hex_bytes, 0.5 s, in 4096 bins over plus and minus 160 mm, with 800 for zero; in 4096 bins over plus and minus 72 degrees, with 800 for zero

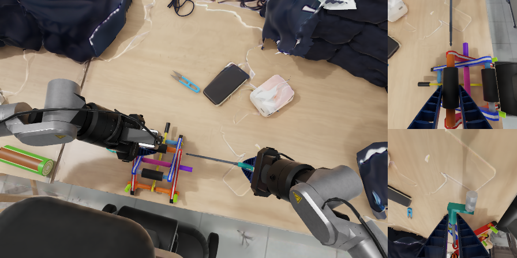R 144 780 71, -33 90 26, -21 20 -96, 13. L -115 768 124, 58 80 -11, -19 0 -98, 27. Camera 911, 0 98 22, 100 0 0

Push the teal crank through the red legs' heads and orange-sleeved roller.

800800800800800800FFF7E47EF82D7F680F80EFEC
